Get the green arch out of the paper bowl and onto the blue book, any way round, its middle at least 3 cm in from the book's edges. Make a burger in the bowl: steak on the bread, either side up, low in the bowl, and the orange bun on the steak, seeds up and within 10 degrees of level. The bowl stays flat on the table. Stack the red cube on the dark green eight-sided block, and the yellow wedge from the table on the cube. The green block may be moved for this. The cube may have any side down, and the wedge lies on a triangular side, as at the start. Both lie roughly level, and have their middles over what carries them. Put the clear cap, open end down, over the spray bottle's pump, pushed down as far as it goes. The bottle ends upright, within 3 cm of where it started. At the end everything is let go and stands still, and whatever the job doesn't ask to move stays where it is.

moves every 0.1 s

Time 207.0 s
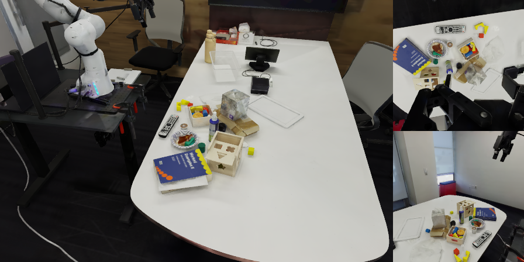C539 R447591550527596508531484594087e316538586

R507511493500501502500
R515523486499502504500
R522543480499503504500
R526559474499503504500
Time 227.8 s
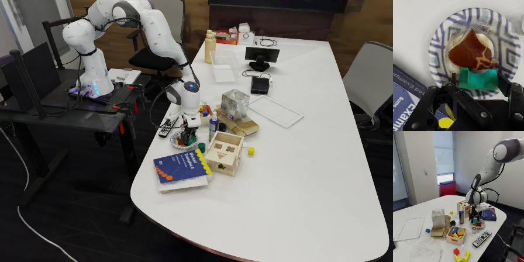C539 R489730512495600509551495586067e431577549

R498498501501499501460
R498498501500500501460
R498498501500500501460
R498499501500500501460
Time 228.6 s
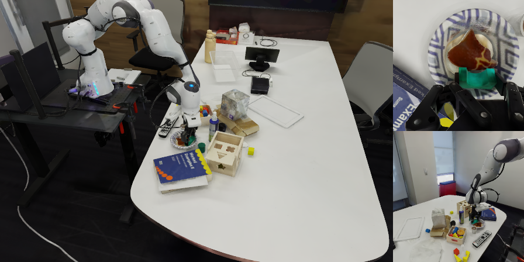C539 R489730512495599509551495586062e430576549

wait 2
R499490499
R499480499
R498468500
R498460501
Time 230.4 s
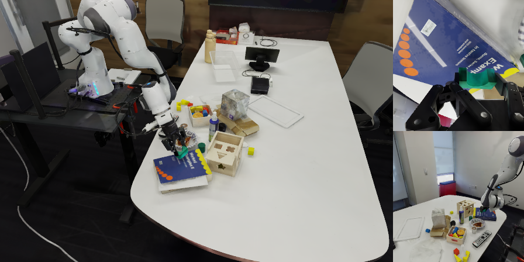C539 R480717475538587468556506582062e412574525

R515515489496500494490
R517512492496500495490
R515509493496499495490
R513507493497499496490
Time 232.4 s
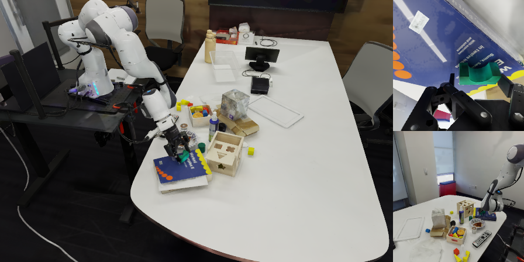C539 R484722472543583465556505583076e412583521

R499498501
R499498502
R500498502
R500498502
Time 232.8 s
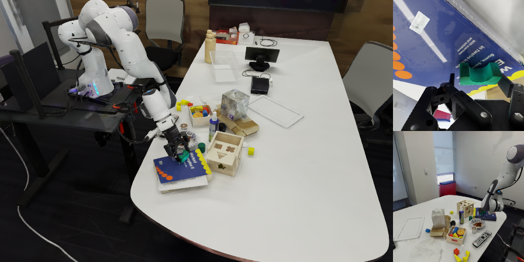C539 R484722472543583465556505583076e413583521

R500498502
R499498502
R498499501
R497500501
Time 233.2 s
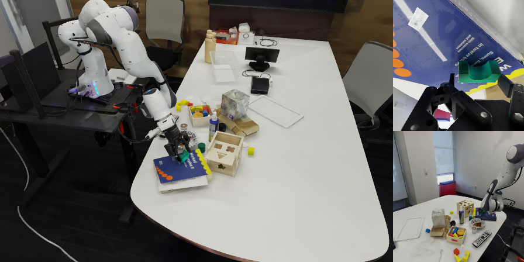C539 R485721472543583465556506583076e413583521

R497501502
R497501502
R498501502
hold
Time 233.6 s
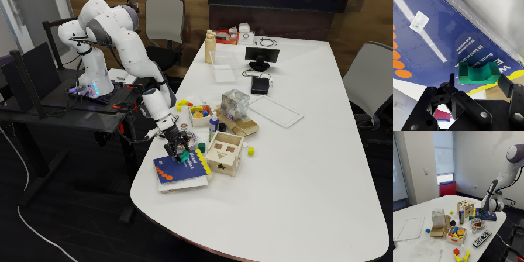C539 R484721472543583465556506583076e413582522

hold
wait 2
R496486503
R493472507
R496468526503499505500
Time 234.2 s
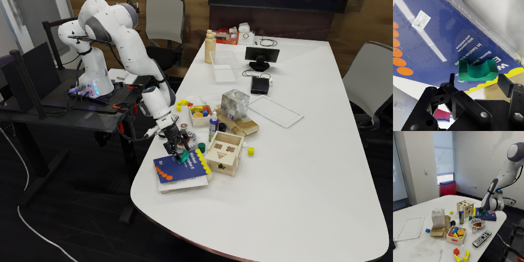C539 R483718473543584466556506583076e413579523

R501469544507498509500
R508476563507498511500
R513482574506497510500
R514489578505497509500
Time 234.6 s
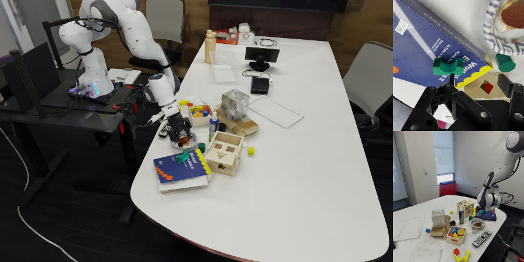C539 R486712491535590473554504584076e417567536

R512495577505497509500
R510498573505498510500
R511498569505498510500
R513497569505498510480
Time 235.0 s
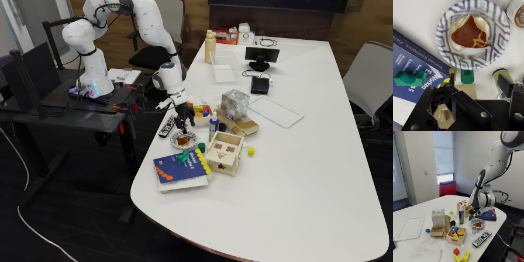C539 R490712515526595481551504586075e424562556

R515496569505498509480
R516496569505497509482
R516497569506497509492
R517499568505498508500
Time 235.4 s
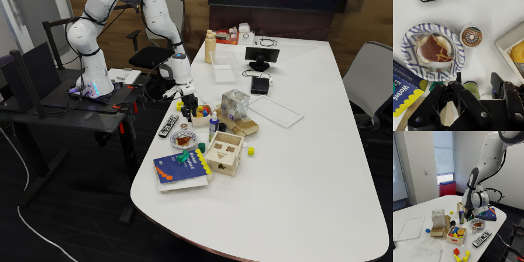C539 R493711538516598488548503588056e426558575

R520501567505498507500
R522506563505498507500
R522511559505497508500
R521517544504497507500
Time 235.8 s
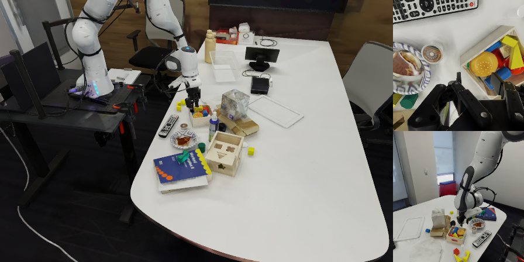C539 R496711560507600496546500589056e426558587

R520523531503496507500
R517526514502497506500
R515527504501497504500
R514522499499498502500
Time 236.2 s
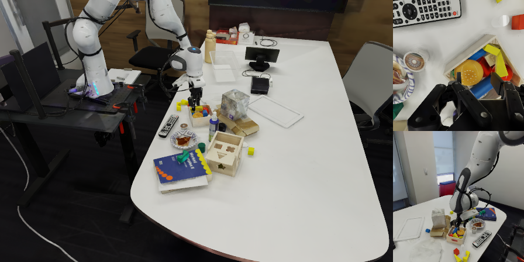C539 R497714567501600500545500589056e427561590

R514517497
R513513497e510514494
R513510497e508512494
R512509498
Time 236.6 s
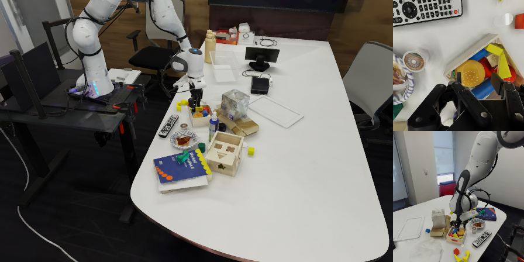C539 R498716566500600498545501589056e429562590

R512509499
R510509500
R507508500
R504505500
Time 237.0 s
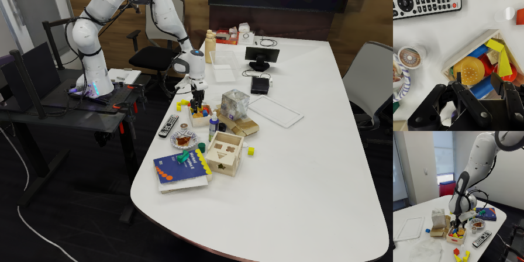C539 R500718566501600499544501590056e430564589

R502502500
hold
R500498500
R500498500
R499498500
R499498500
R499498500
R499498500
R499498500
R499498500
R499498500
R499498500
R499498500
R498498500
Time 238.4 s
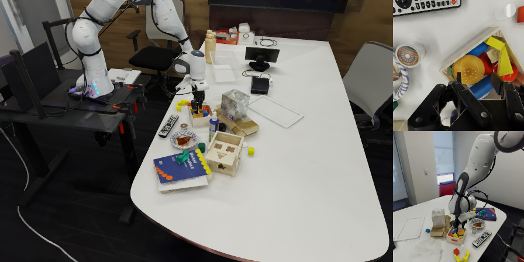C539 R501719566501600498544501590056e431565589

R500501501501499501500
R502505501502498501500
R502508501502498501500
R503512500502498501500
R503514499
R504516499
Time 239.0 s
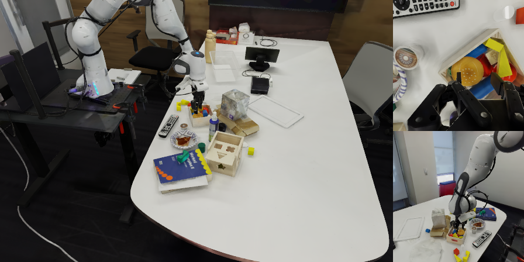C539 R500719567500600500544500590056e431566588

R504517498
R504517497
R503515495
R502513494
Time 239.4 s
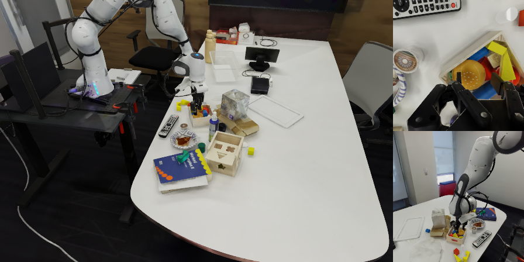C539 R500722567500600500544500590056e432567587

R503513495500498500515
R503514496500498500515
R503514496500498500513
R503513494
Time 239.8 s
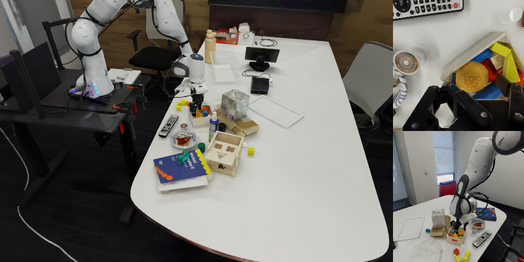C539 R499723566499600500544501590071e432567587

R503512494
R504512494
R505513495
R505514496
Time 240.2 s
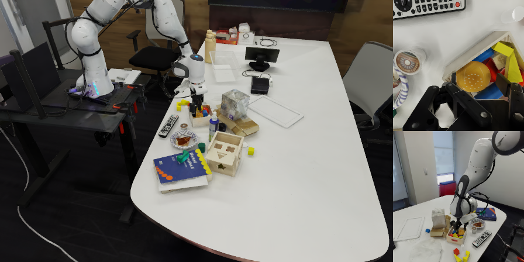C539 R499723565500600500544500590071e432568587

R505516496
R505517497
R505518497
R504520497
R504520497
R504520497
R504520497
R504520497
R504520497
R504520497
R504520497
R504520497
R504520497
R504520497
R504520497
R504520497
R504520497
R500500500500500500500
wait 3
R500498500500499500500
R500495501500498500500
R503494503
R504495504
R504496503500498501487
R503497501500498501487
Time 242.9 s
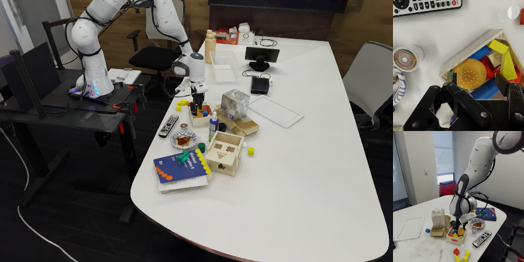C539 R500722566501600500543500590064e432567587

R503502499500499501489
R502505499
R502507499
R501509498
R500512498
R501511498
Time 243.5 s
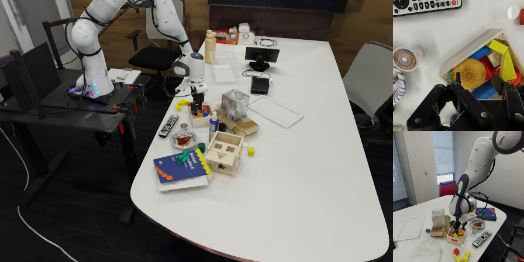C539 R500722566501600500543500590058e432567587

R501511498
R502509498
R503508498
R504508498
R504508498
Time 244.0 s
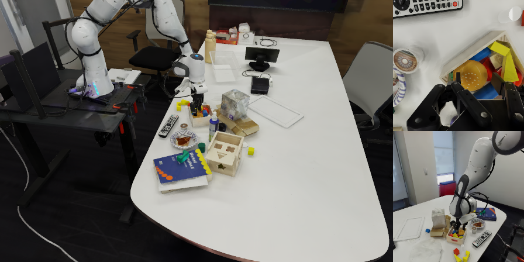C539 R499723566500600500543500590058e432568587

R504507498
R504506499
R503503499
R502501499
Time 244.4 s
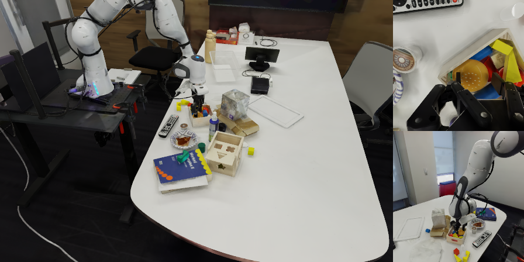C539 R501725566500600499542500591058e433569587

hold
hold
R498498501
R498499501
R498499501
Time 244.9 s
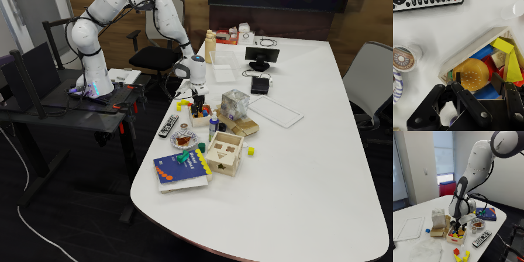C539 R501725566500600499542500591058e433570587

R498498501
R499498501
R499498500
R499498500
R498499500500500500513
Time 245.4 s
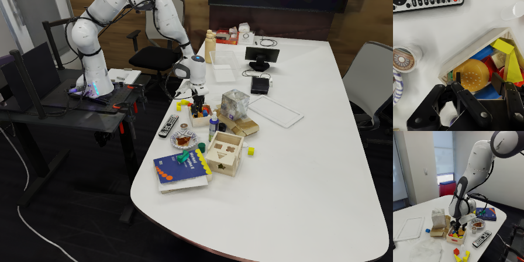C539 R501725566500600500542500591059e433570587

R497501500500500500513
R496502498500500500511
R495502496
R495503496
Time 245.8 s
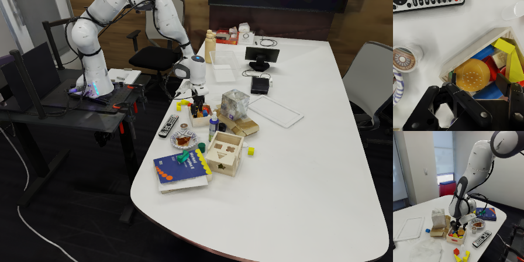C539 R501725565500600500542500591071e433570587

R495503496
R496505498
R496506499
R496508499
R497509499
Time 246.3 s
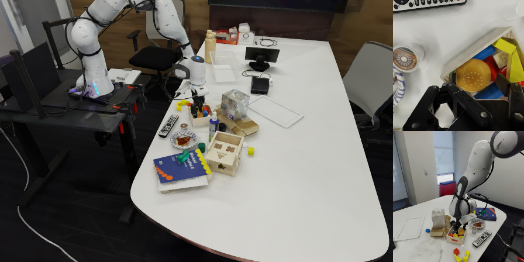C539 R500725565500600500542500591071e433570587

R497510499
R497510500
R498509500
R499509500
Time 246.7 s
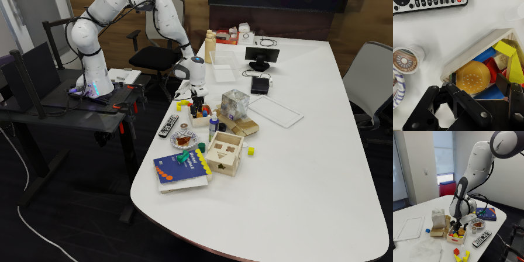C539 R500726565499600500542500591071e434570587

R499508500
R499508500
R500508500
R500507500
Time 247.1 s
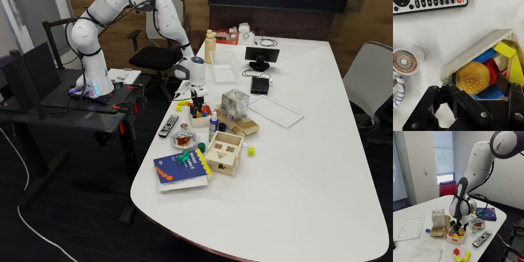C539 R499726565499600500542500591071e434571587

R500507499
R502505499
R502502499
R502501500
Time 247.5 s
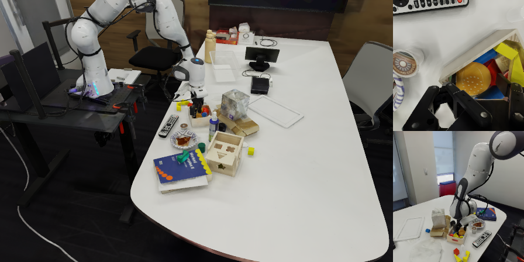C539 R499727565499600500543500591071e434571586

R502501500
R502501500
R501501499
hold
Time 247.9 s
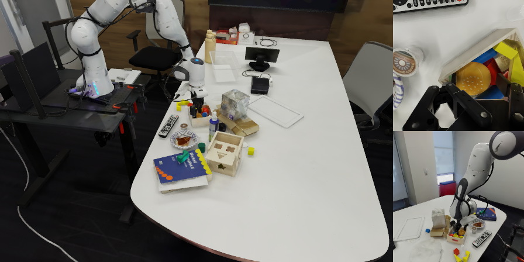C539 R499728565500600500542500591071e434571586

hold
R499501500502500499500
R497501501505501498500
R496502502507501497500
R494503503508500497500
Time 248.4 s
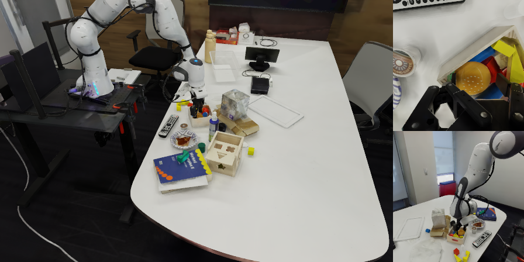C539 R500727565503600504544495590071e434571582

R494504503507500498500
R493505504507499498500
R494506503504499499500
R494507503
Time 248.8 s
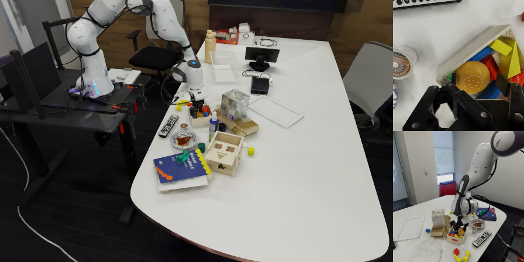C539 R501727565506599510544488589071e434570576

R493508502
R493508502
R493508502
R493508502
R493508502
R493508502
R493508502
R493508502
R493508502
R493508502
R493508502
R493508502
R493508502
R495502502
R497495501
R496495501497499503500
R495495500495499504500
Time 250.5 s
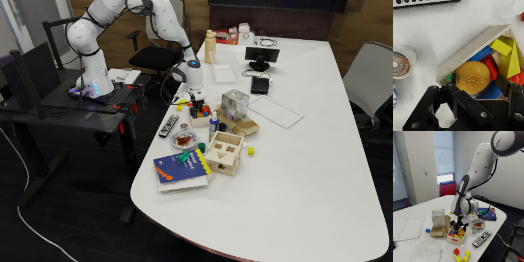C539 R501727565506599510544488589071e434570576

R494496499493499505500
R492497497492499506500
R492498497493500506500
R492499497495500506500
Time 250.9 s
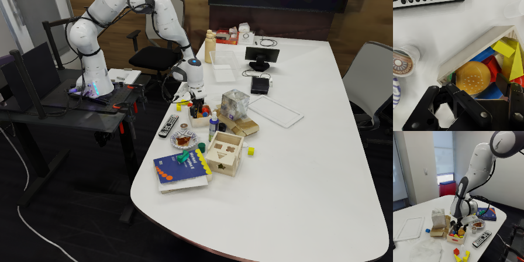C539 R500727565505600503543495590071e434571582

R493500497497500505500
R494500498498500505500
R494501498500500504500
R494502498501500504500
R495503500503500503500
R495503501504500502500
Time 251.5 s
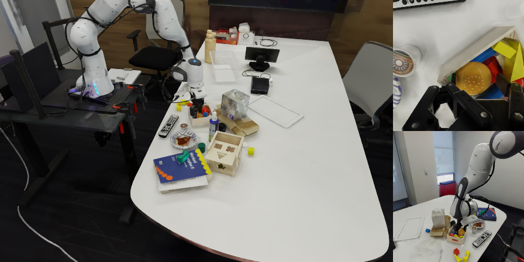C539 R500728565504600503543496590071e434571582

R494503502507500501500
R494504503508500500500
R494504503507499500500
R494506503505499500500
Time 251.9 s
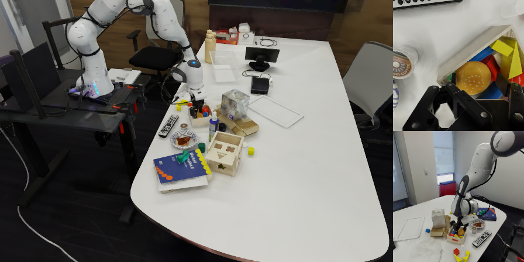C539 R501727565506599509544489589071e434570577

R493506503503499501500
R493507503
R493507503
R493507502
R493507502
R493507502
R493507502
R493507502
R493507502
R493507502
R493507502
R493507502
R493507502
R495500502500498502500
R498494501
R497493501498498503500
R497493501497498503500
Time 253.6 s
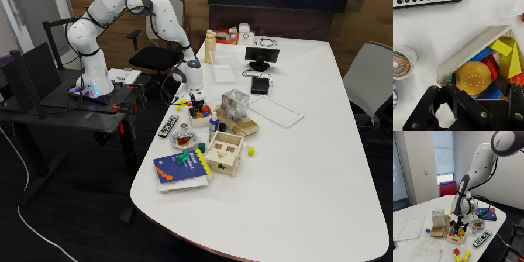C539 R501727565506599510544488589071e434570576

R495494500494498505500
R494496499492499506500
R493497498492499506500
R493498498494500506500
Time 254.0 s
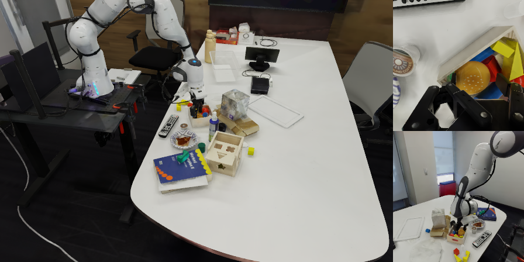C539 R500727565504600504543494590071e434571581

R494498498496500505500
R494498498498500504500
R495497499499500504500
R495497499499500504500
R495496499499500504500
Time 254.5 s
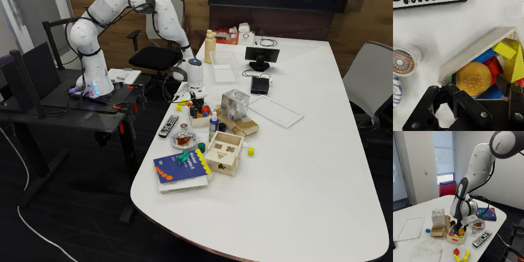C539 R500728564503600502542497591071e434571583

R495496499499500504500
R496496500499501503500
R498496500
R498497501
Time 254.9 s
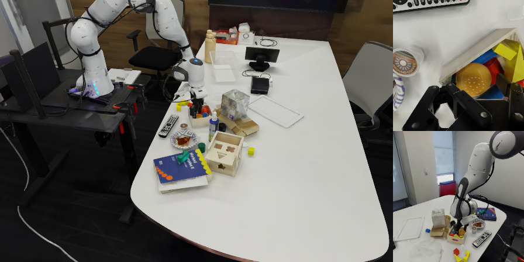C539 R499727564501600501543499590071e434571584

R499497501
R499498501
R499498501
R499498501
R499498501
R499498501
R499498501
R499498501
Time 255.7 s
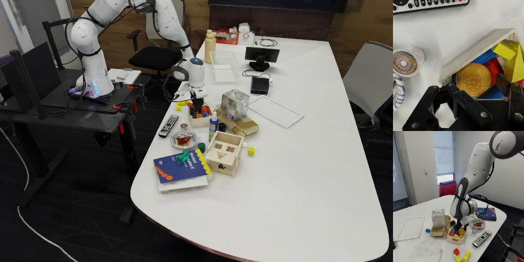C539 R499727564500600501543499590071e434571584

R499498500
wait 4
R498501500
R499502500
R499503501502499499500
R498504501503499499500
R498504502505499498500
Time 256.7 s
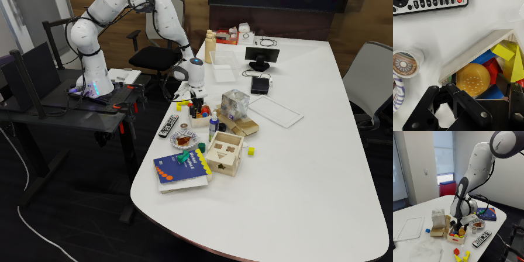C539 R499727564500600502543498590071e434570583

R499503502507499496500
R500502503508499495500
R500501504508500495500
R500502505509500494500
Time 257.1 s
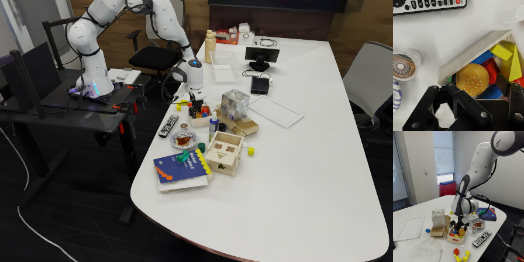C539 R499727565503599510543490590071e433570576

R501503506509500493500
R501505505506500495500
R502507504502500497500
R502509503497499499500
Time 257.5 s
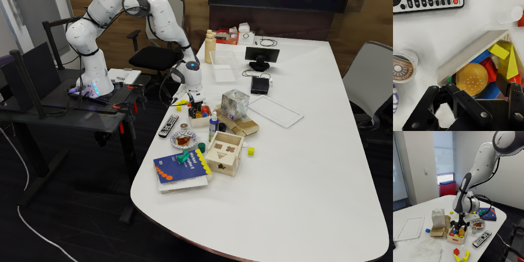C539 R499726565505599516543483589071e433569570

R503510503494499501500
R503510503494499501500
R503510503495500501500
R503510502497500500500
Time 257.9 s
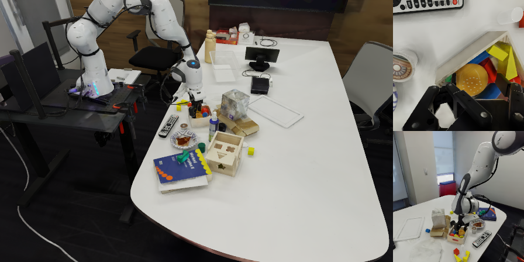C539 R499726566505599513542487590071e433569574

R503510500
R503510499
R503510499
R503510499
